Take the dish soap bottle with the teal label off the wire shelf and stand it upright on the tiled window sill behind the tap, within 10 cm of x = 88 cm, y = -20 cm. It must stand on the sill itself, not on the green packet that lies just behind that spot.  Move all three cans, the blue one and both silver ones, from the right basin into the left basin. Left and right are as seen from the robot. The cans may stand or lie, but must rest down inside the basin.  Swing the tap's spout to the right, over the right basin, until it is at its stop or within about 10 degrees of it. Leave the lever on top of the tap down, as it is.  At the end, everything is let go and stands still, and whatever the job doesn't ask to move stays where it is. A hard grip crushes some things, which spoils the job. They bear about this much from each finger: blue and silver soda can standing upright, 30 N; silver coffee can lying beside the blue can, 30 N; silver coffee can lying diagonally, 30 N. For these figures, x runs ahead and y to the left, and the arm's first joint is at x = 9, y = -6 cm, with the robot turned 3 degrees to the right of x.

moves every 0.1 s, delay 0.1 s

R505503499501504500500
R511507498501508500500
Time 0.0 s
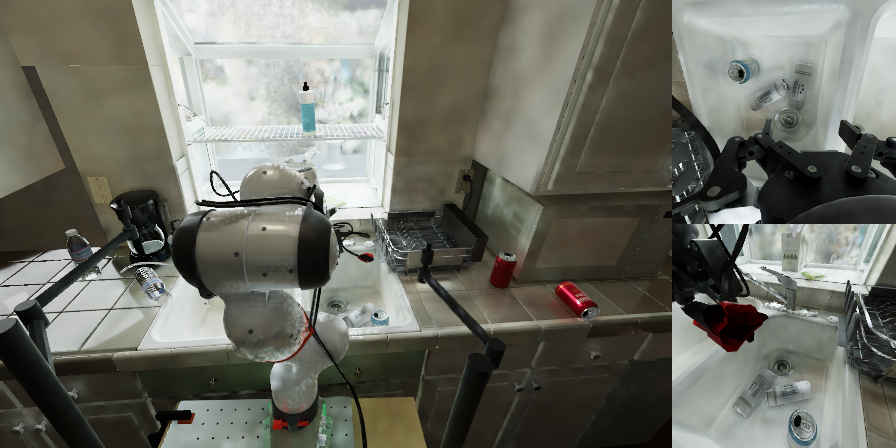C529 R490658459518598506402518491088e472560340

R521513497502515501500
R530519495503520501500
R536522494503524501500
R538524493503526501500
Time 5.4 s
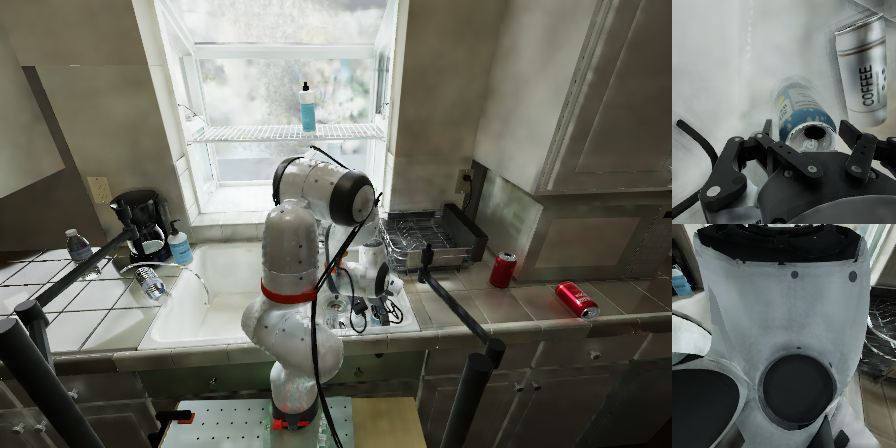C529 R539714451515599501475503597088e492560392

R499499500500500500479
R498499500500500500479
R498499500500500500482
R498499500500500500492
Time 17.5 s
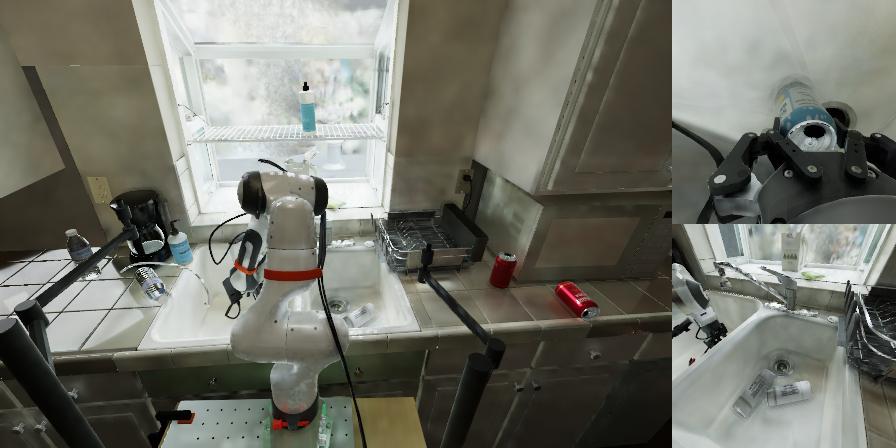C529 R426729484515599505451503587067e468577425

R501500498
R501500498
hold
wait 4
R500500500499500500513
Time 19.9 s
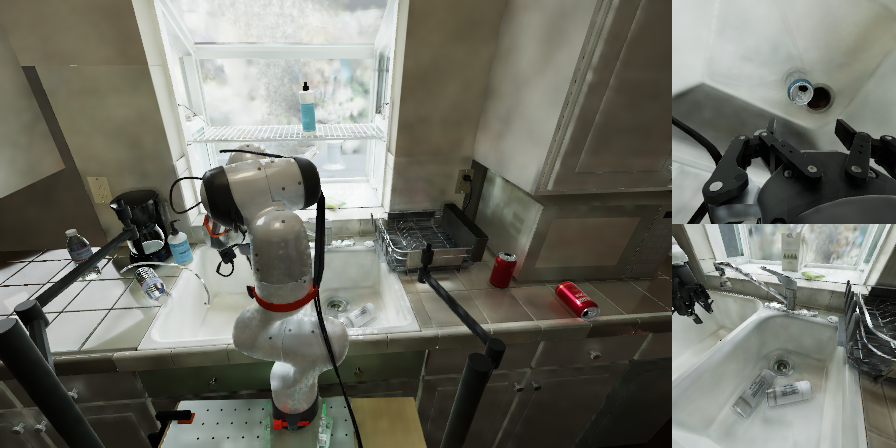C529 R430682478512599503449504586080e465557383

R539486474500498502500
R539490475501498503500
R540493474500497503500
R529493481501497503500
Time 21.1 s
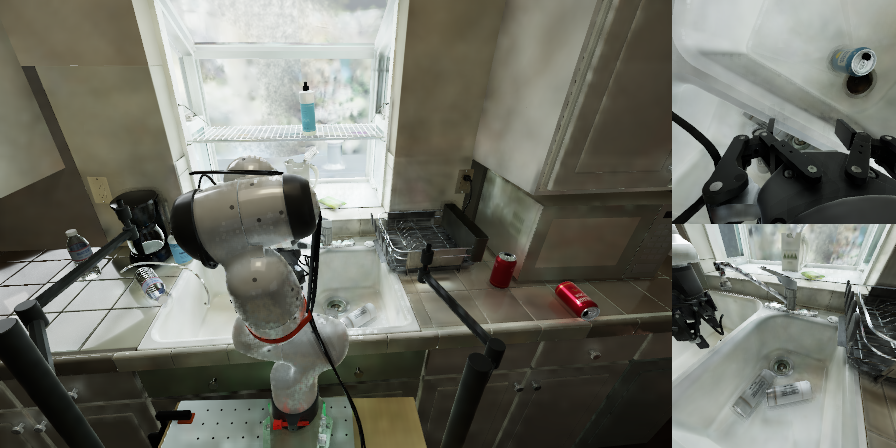C529 R467680462506600500444503583080e465556358

R535496509501498502500
R542496511501498502500
R537496511
R540497512
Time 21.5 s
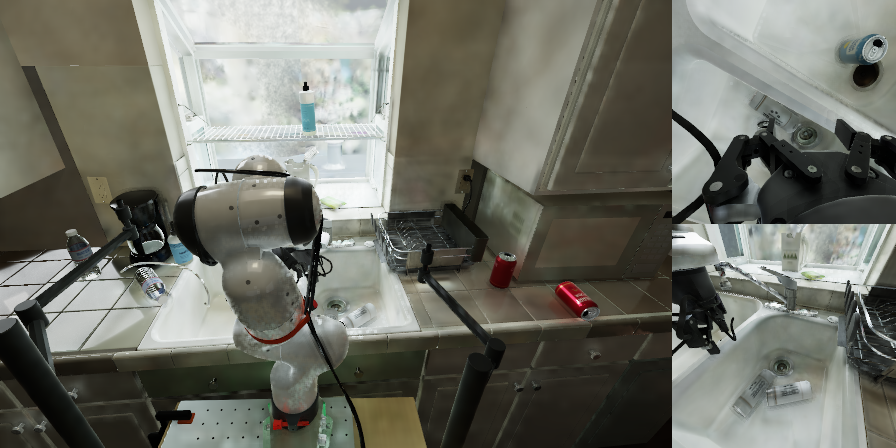C529 R477679462504600501444502583080e466556357

R542498514501498500500
R548499516500497500500
R540499517
R542502519
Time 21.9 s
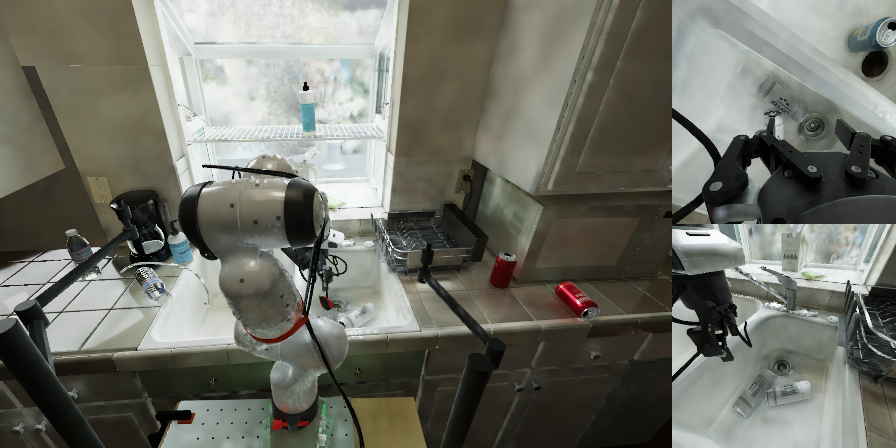C529 R488679462503600501443501582080e468556359

R544505519500498501500
R545507519
R549513519500498501500
R550518520
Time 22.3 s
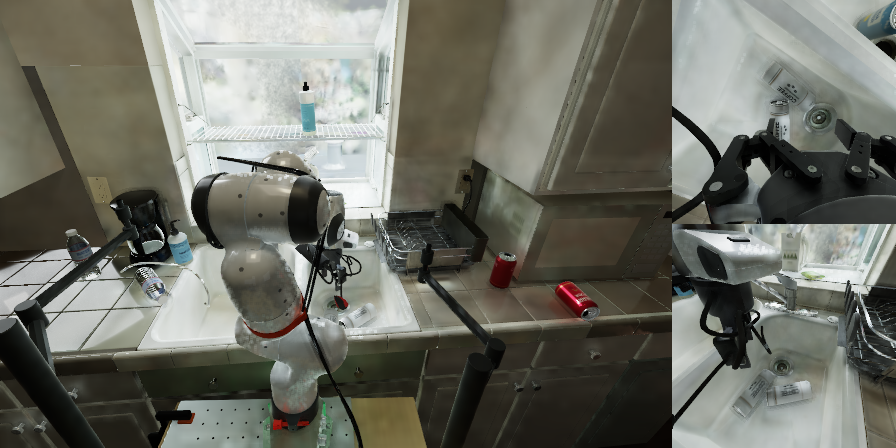C529 R499680464501600501442500581080e471555364

R543518519
R540525518500498499500
R539531518500497499500
R533528516
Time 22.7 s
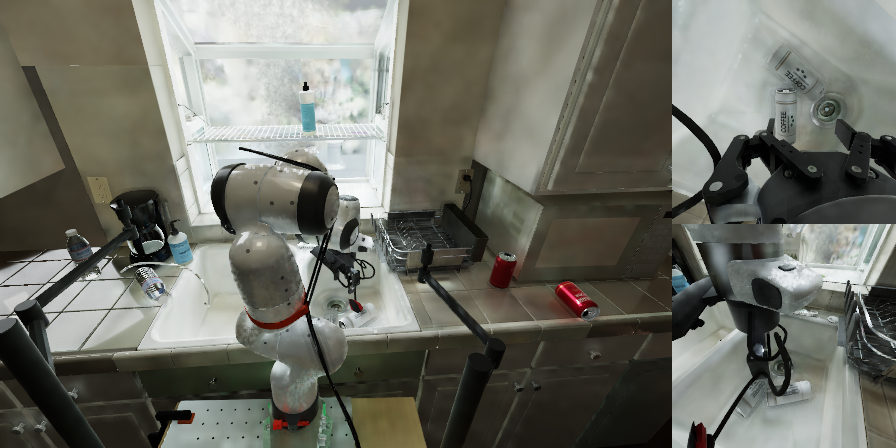C529 R509686465500600501441499581080e475555372

R531534515
R528537515
R526537515499499499500
R522537513
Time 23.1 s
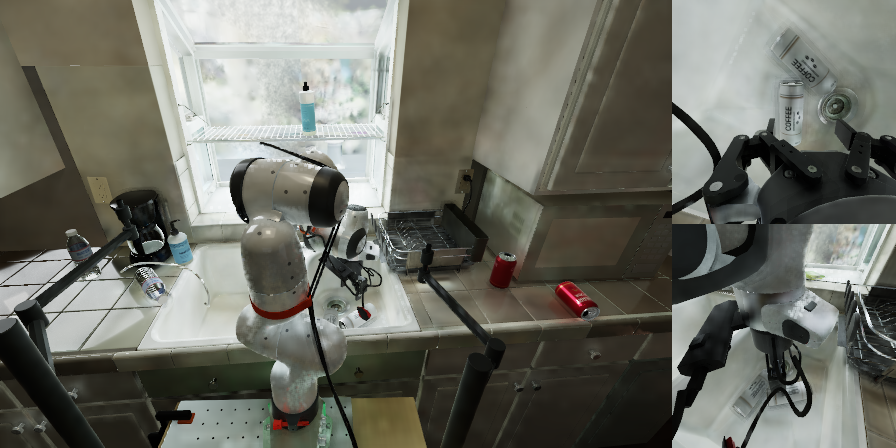C529 R514696466499600500440499580080e479556382

R519533513
R516529513
R514524512
R513520512
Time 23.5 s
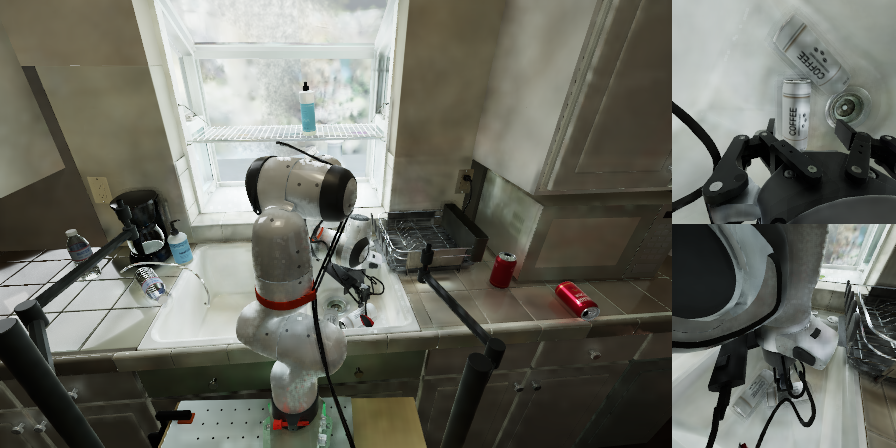C529 R516704467499600499440500580080e483558389

R512516511
R512514511
R512513511
R512513510
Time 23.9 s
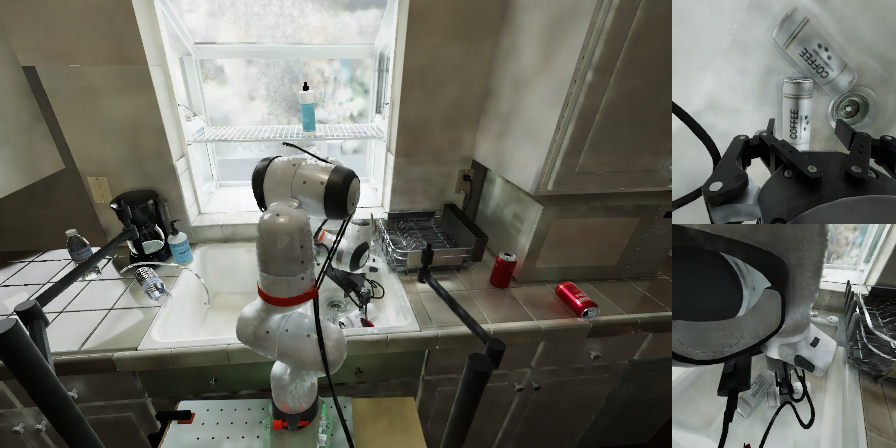C529 R517708467499600499440500580080e485559393

R511513510
R511511510
R510508510
R510506510
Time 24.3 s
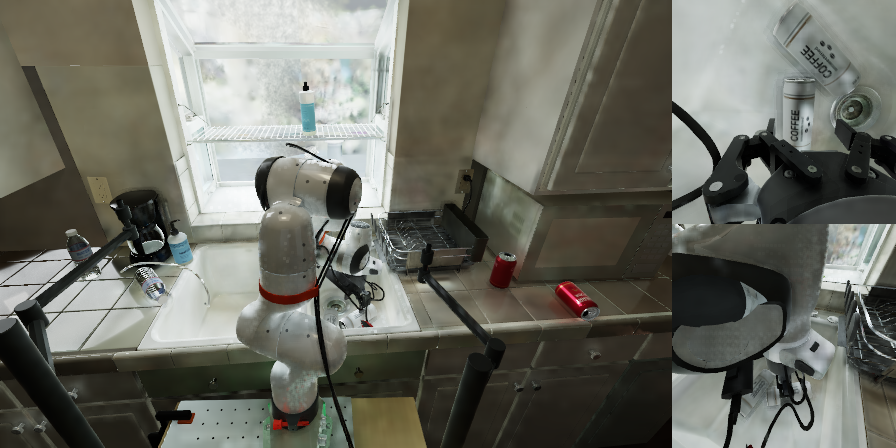C529 R517710467499600499440501580080e485560395

R510504510
R510504510
R510504509
R509504508
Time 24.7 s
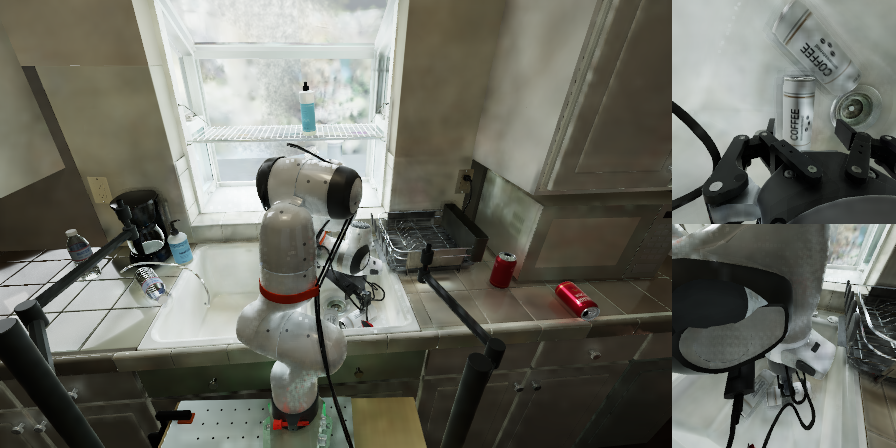C529 R518710468500600499440500580080e486560396

R505504506
R502502503
hold
hold
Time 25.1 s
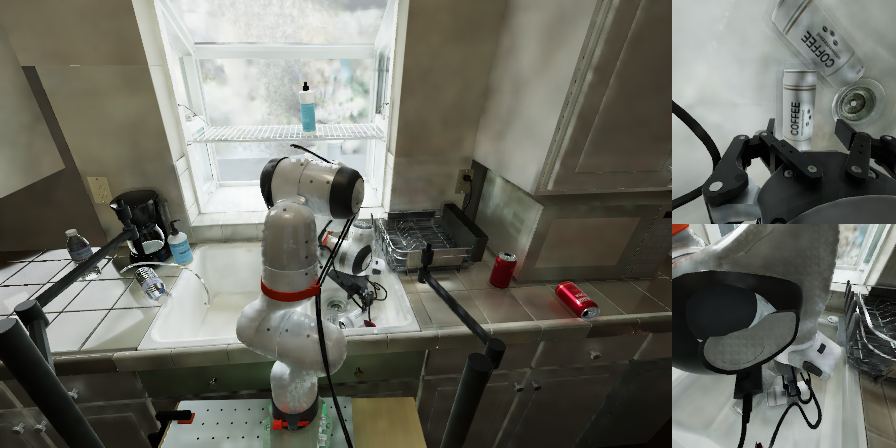C529 R520711470500600500440500580080e487561398

R498498500
R498498500
R499498499
R499498499
R500498499
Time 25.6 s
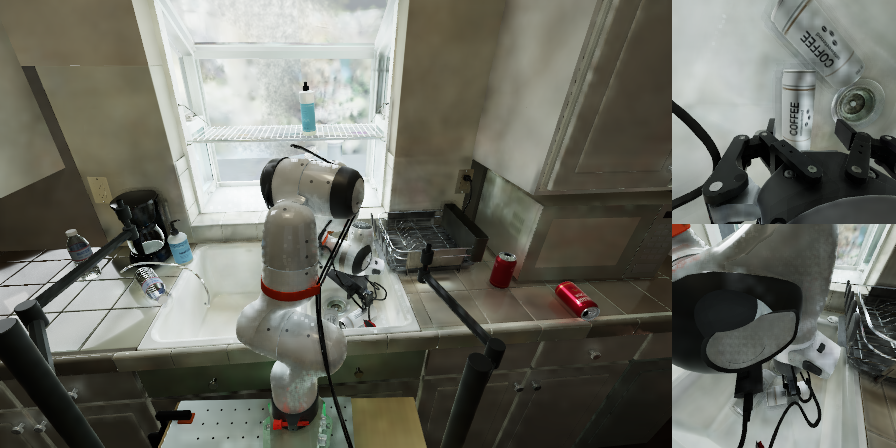C529 R520711470500600500440500580080e487561398

R500498499
R499498499
R499498499
R499498499
hold
R499499498
R499500498
R499500497
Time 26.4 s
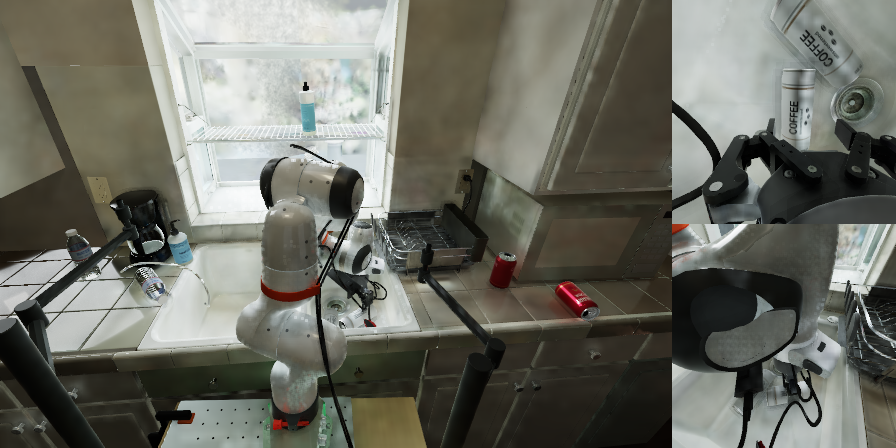C529 R520711470500600500440500580080e487561398

R499501497
R499513498
R500525498
R501539500
R501551502
R502557503
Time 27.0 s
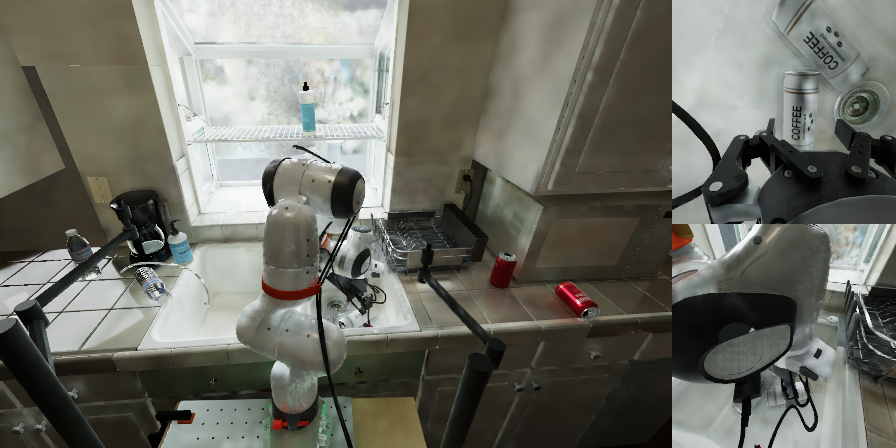C529 R519717468501600500440501580080e488563402

R501553504
R501547507
R502533510
R501521511
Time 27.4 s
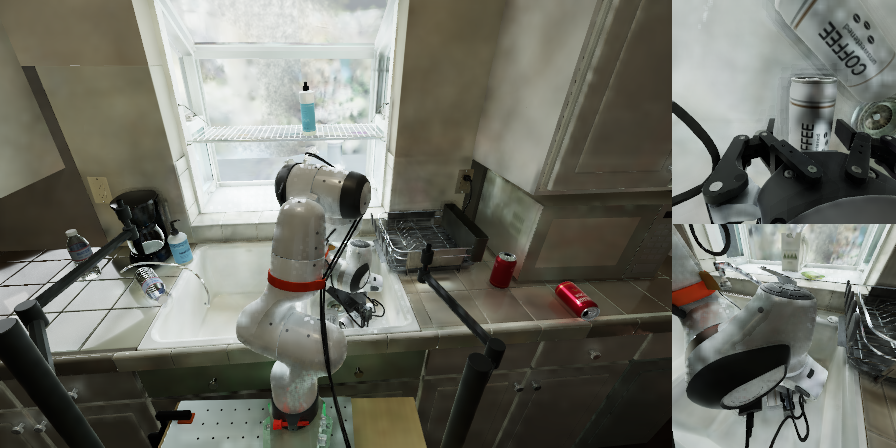C529 R519729467501600499440501580080e492568411

R501513511
R501508510
R500507509
R500507508
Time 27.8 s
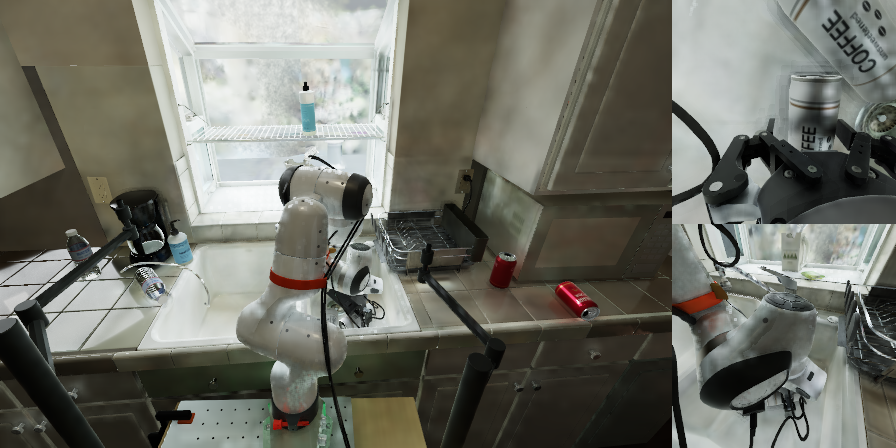C529 R520731468501600499440501580080e493571414

R500507506
R501506504
R502504502500499501478
R502502501500499500478
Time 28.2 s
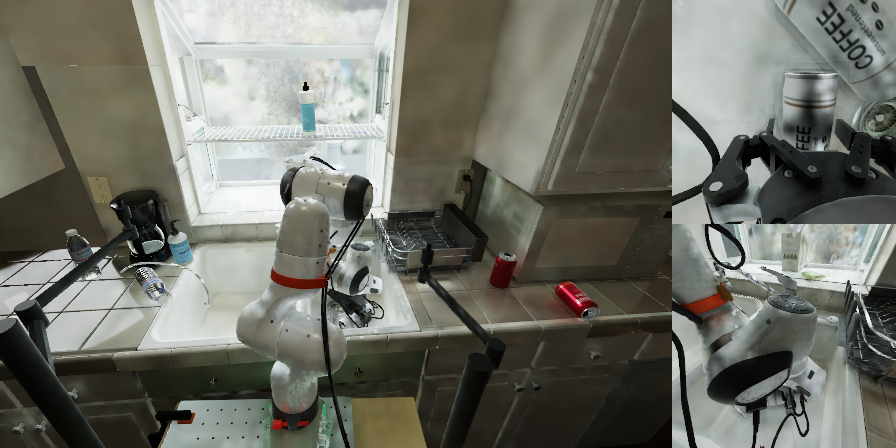C529 R519732469500600500439500580077e494572415

R501499500500500500481
R500498499500500500491
R499497499
R499497499
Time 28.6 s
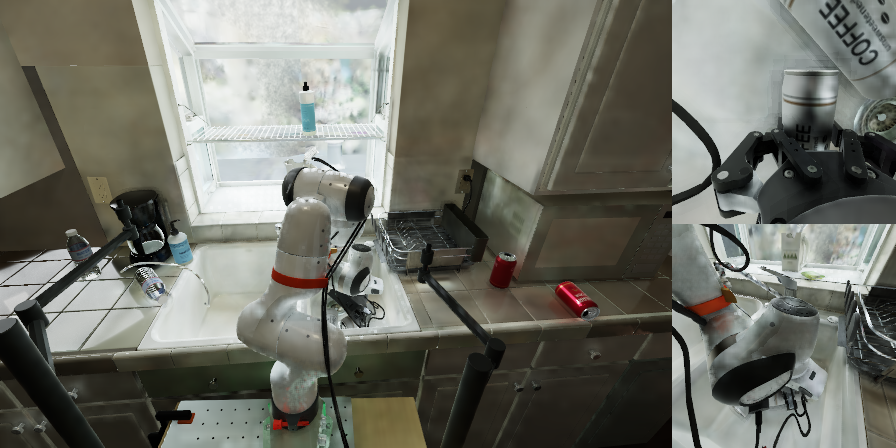C529 R520733470500600500439500579059e494572415

R499490499
R499482499
R499462498
R498444497
R497427494
R497417491
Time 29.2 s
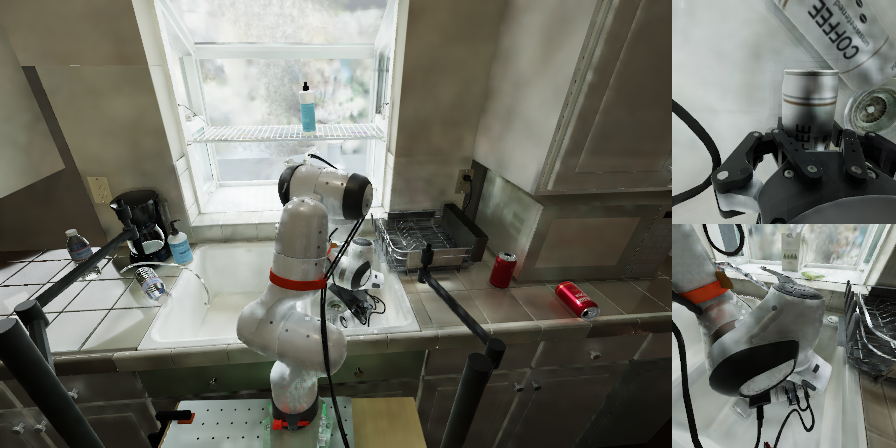C529 R521723473500600501439499579059e491567408

R496436487
R496459485
R495482484
R495496485
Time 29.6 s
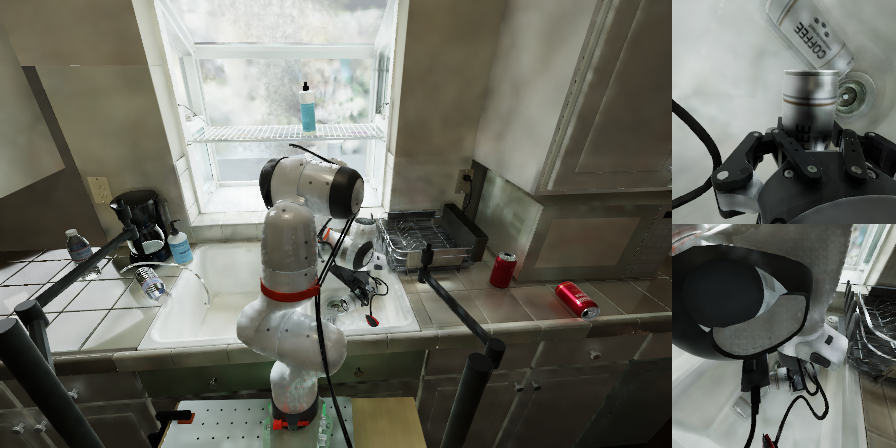C529 R521707473499600502439498579059e487561397

R496500487497501499500
R498500490
R498498493
R498496496
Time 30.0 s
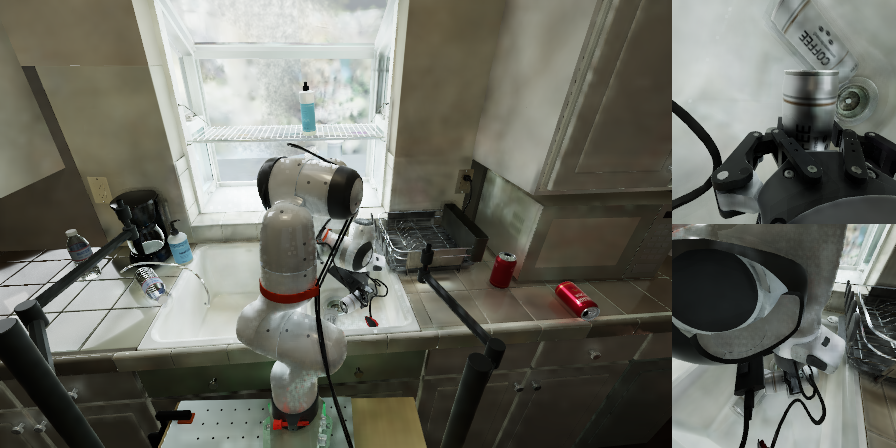C529 R520708470500600500439500579059e486560396

R499496498
R499496499
R500498499
hold
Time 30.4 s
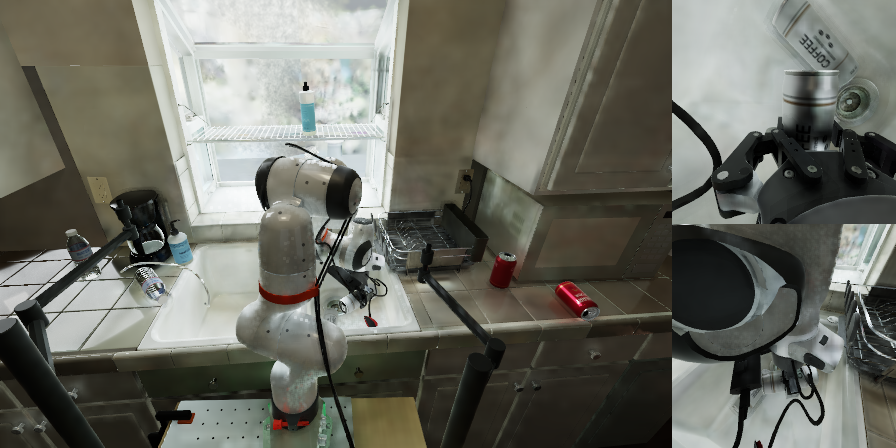C529 R520707469500600500439500580059e485560394

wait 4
R496490500
R492478500
R482458498
R474441497
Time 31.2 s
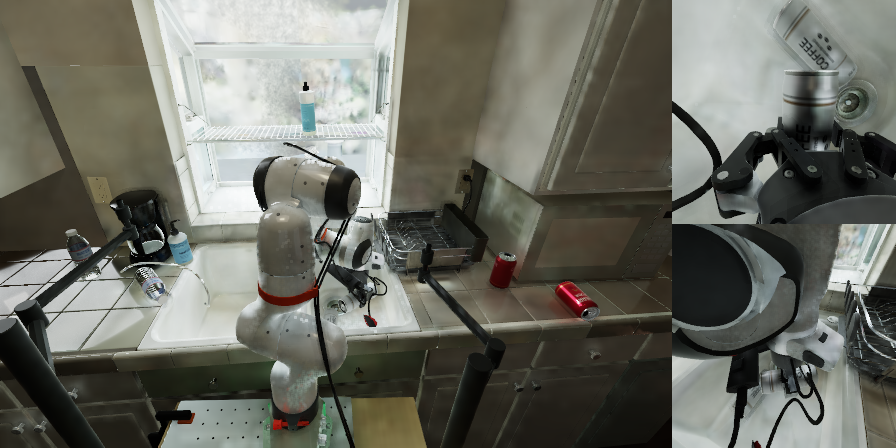C529 R518703469500600499439501580059e483558390

R465434496501499500500
R458434493
R451444490502498500500
R446453489501497499500
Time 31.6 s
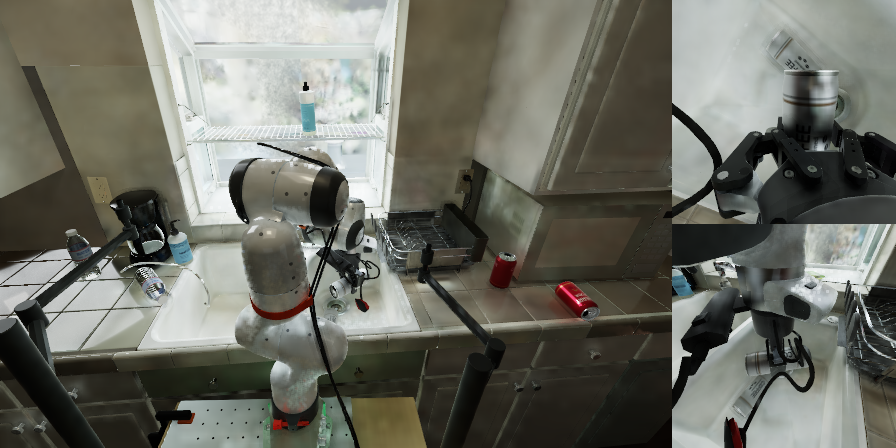C529 R508685469500600499439501579059e477555375

R446467489501497500500
R447476490
R452483492501498501500
R452490493501498501500
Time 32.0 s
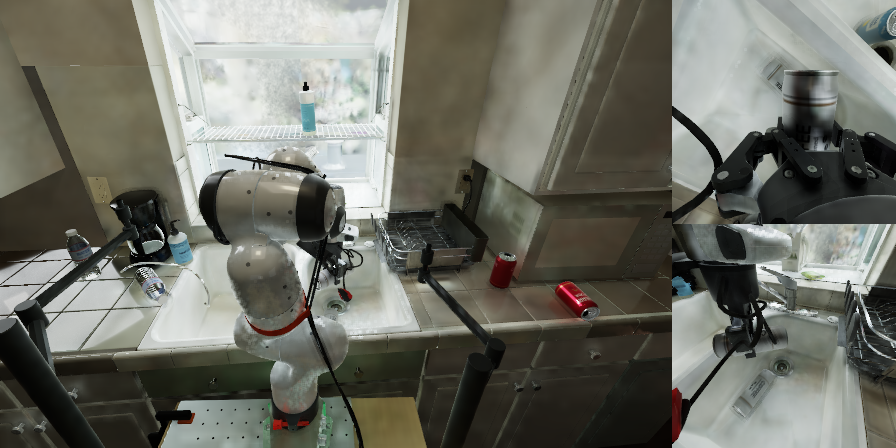C529 R493676466501600499436502577059e471555363

R450493494501498502500
R447496495501497502500
R459497497
R459498496
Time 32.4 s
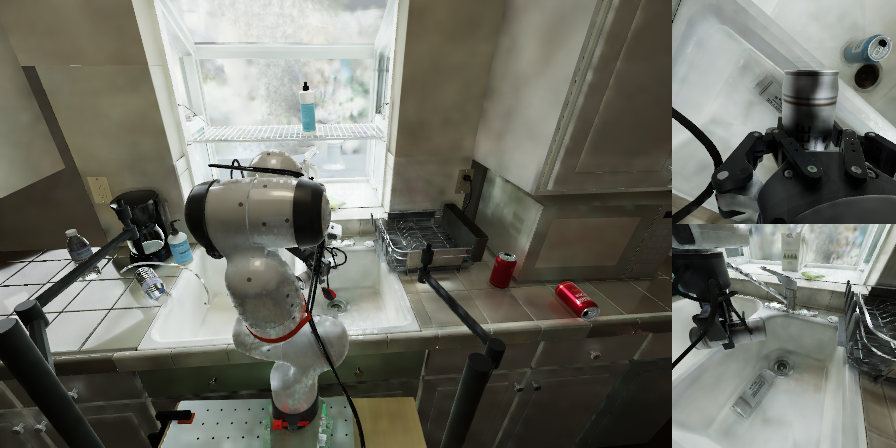C529 R479674464502600499433502574059e469556358

R457499496501498502500
R451499495501498502500
R457499496
R456498496501498502500
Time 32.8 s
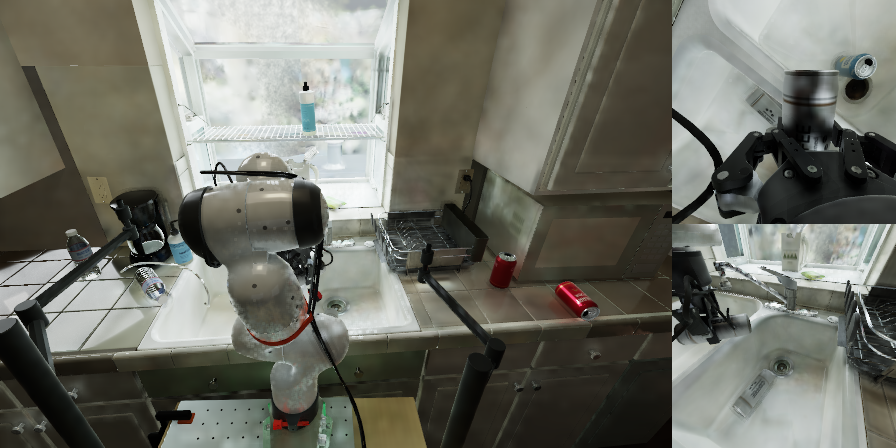C529 R468674462502600499432502573059e469556355

R454498496501497502500
R450499495501496502500
R457499496500497502500
R456499495500496502500
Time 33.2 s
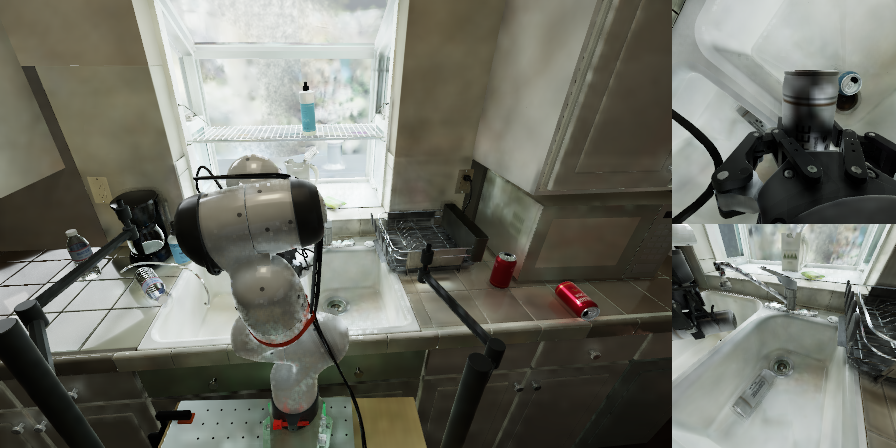C529 R456674461502600500429502570059e468557354

R454499495500495503500
R449499494500494503500
R456498496500495503500
R457506498500494502500
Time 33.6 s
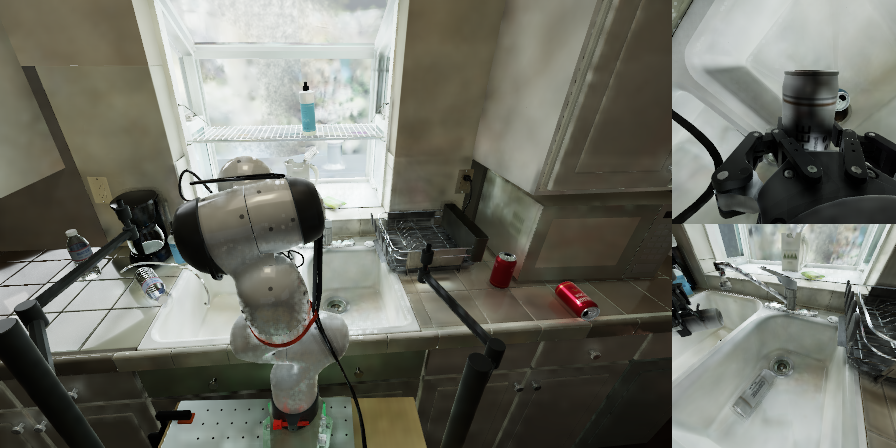C529 R445675458503600500425502566059e468557353

R457514499500494503500
R461517501500495503500
R469530504500497504500
R477540506500498504500
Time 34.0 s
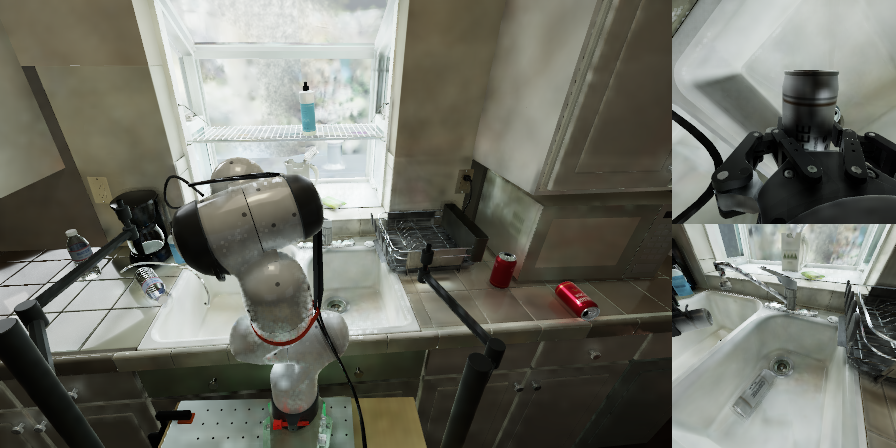C529 R436678456503600500421503561059e467556356

R483550506500499504500
R486541506500500503500
R488542506
R490543507
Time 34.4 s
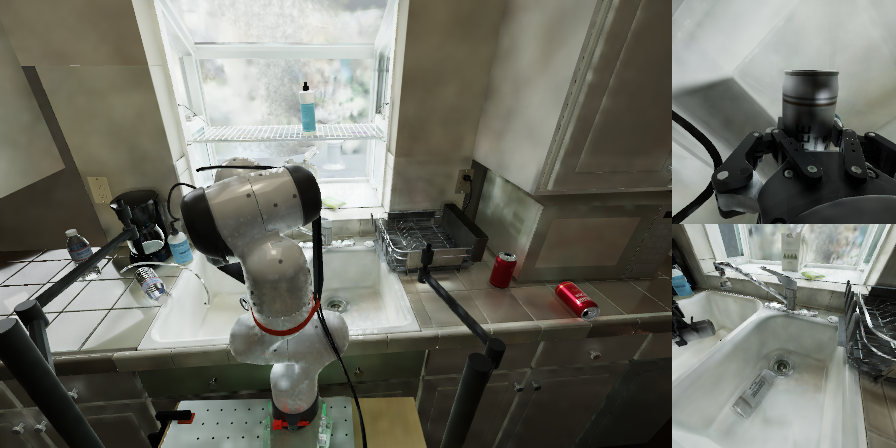C529 R434690455502600499421502561059e466555366

R493548508
R494542507
R493545507
R492547507
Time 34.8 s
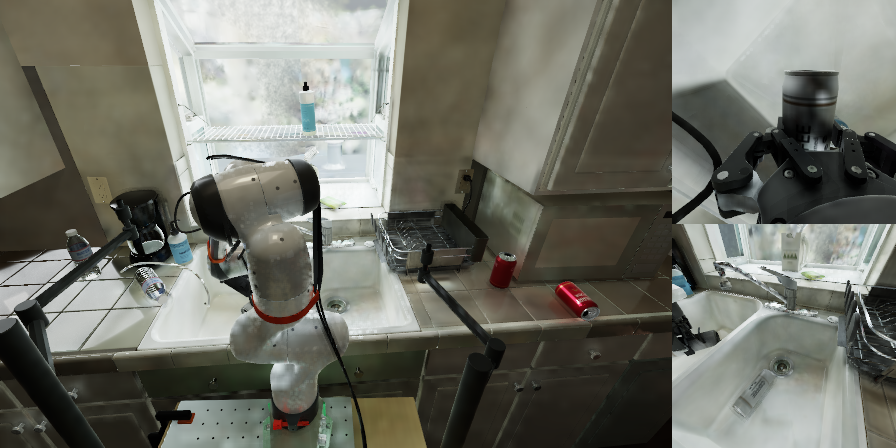C529 R434701455503600500421502561059e466556378

R492551507
R491544506500500503500
R490546505500501504500
R490547507500501504500
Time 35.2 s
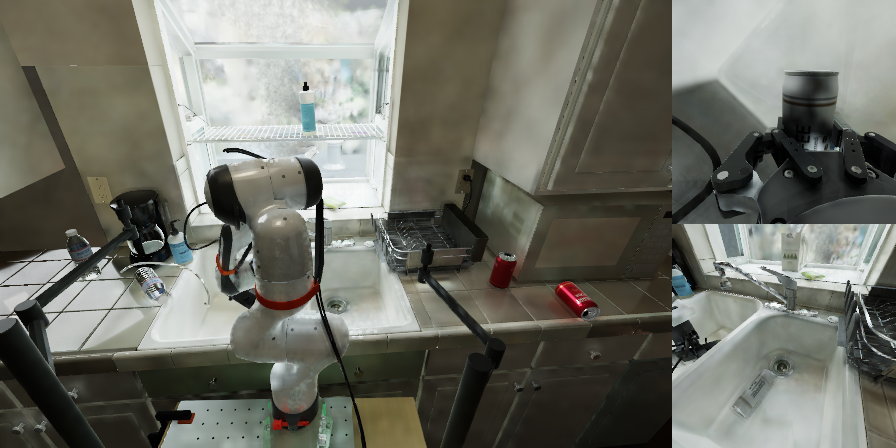C529 R435713455504600500420503560059e466559392

R490551508500501504500
R488543508499501504500
R487546508499501504500
R486545509500501504500
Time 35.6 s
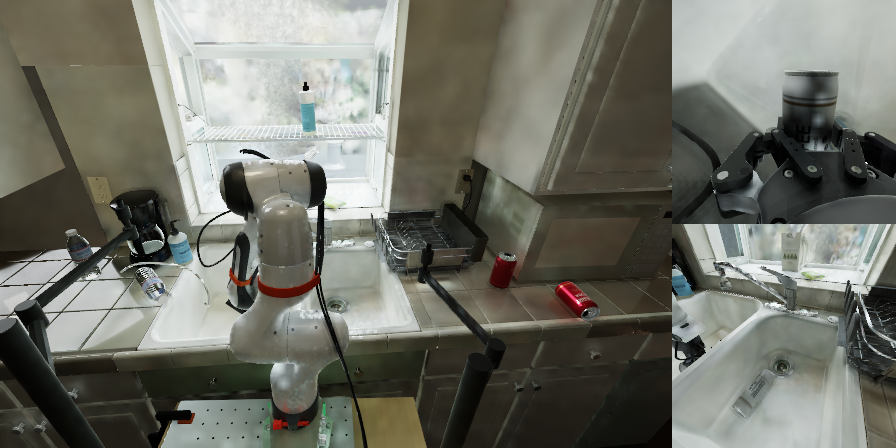C529 R435725455503600500420502560059e467564406

R487544509500501503500
R488541507
R489537507
R489531508
